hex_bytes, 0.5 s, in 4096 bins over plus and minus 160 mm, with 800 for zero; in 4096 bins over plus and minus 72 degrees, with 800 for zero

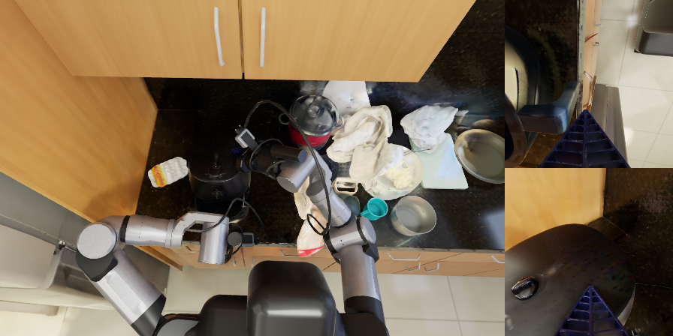R -69 857 491, -71 48 51, 59 0 81, 0. L -117 1018 210, -1 99 14, 4 14 -99, 0. Camera 1122, -1 90 44, 100 1 0

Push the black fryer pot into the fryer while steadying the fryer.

7FD7FD7FD800800800FFF7F777B7C781B8027FBFFF
